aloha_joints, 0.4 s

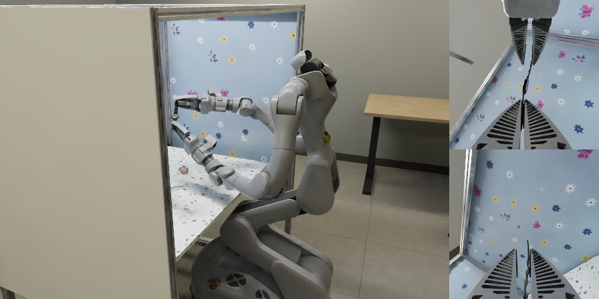R joints -76 -3 6 -134 79 -38 -18, 614 -87 361, 90 43 9, 30 -46 -84, 25. L joints 73 27 38 -102 51 5 43, 569 31 285, 81 -29 52, 32 -52 -79, 3. Camera -299 1606 812, 34 -87 -34, -93 -37 0
[1.272, 0.466, 0.656, -1.772, 0.891, 0.088, 0.745, 0.02, -1.335, -0.044, 0.103, -2.332, 1.374, -0.670, -0.320, 0.21]

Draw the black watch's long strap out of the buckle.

[1.273, 0.464, 0.654, -1.772, 0.892, 0.086, 0.744, 0.00, -1.428, -0.059, 0.157, -2.408, 1.417, -0.686, -0.302, 0.22]
